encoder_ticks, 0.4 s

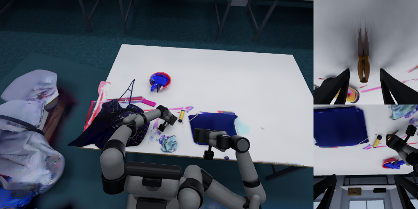R joints 47 76 108 -142 22 -68 -91, 273 -246 327, 54 3 -84, -2 100 2, 89. L joints -51 -3 -70 -50 -106 -42 -18, 514 -83 13, 33 -21 -92, 55 84 1, 45. Camera -138 -15 1204, 55 3 -84, 8 -100 1
2580,2918,3275,431,2299,1273,1013,89,1465,2011,1250,1476,847,1570,1842,45

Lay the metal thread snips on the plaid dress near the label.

2580,2918,3275,431,2299,1273,1013,89,1467,2005,1255,1487,838,1572,1851,44
